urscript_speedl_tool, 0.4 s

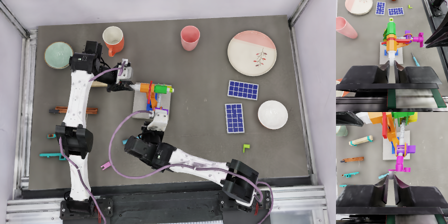R -76 1299 275, -9 63 77, 97 23 -8, 14. L -142 1258 435, 85 53 -9, -9 -3 -100, 13. Camera 1441, 0 97 26, 100 0 0

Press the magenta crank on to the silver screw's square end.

speedl(in_tool([0.027, 0.011, -0.023, 0.01, 0.02, 0.00]), a=5) # right
rq_move(255) # right
speedl(in_tool([0.000, 0.000, 0.000, 0.00, 0.00, 0.00]), a=5) # left
rq_move(255) # left
